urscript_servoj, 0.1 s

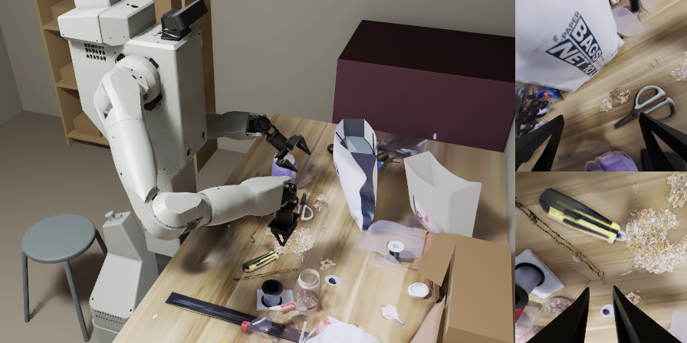R joints -57 -44 86 100 34 19 73, 499 -117 115, 1 1 -100, 20 98 1, 28. L joints -24 10 1 -128 -33 47 26, 452 257 193, 79 3 -62, -30 -85 -43, 90. Camera 884 -1454 1347, -28 78 -56, 94 34 0
servoj([-0.9901, -0.7636, 1.5087, 1.7423, 0.5880, 0.3276, 1.2817]) # right
rq_move(177) # right
servoj([-0.4250, 0.1759, 0.0173, -2.2391, -0.5709, 0.8184, 0.4601]) # left
rq_move(1) # left

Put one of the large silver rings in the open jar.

servoj([-0.9820, -0.6860, 1.5173, 1.7151, 0.5868, 0.2823, 1.3077]) # right
servoj([-0.4311, 0.1745, 0.0183, -2.2408, -0.5702, 0.8144, 0.4576]) # left
rq_move(2) # left
